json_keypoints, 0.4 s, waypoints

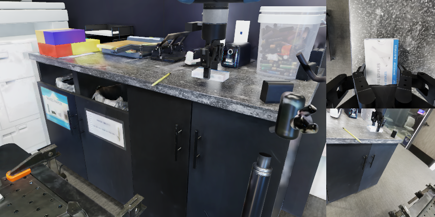R 792 7 50, 1 0 -100, 100 6 1, 51. Camera 92 -319 248, 73 55 -40, 60 -80 0
{"arm": {"points": [791.0, 7.6, 170.3, 756.2, 5.4, 50.1, 827.4, 9.5, 50.5]}}

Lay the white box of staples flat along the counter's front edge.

{"arm": {"points": [791.8, 13.8, 142.3, 776.4, 14.4, 22.3, 807.7, 14.3, 22.4]}}
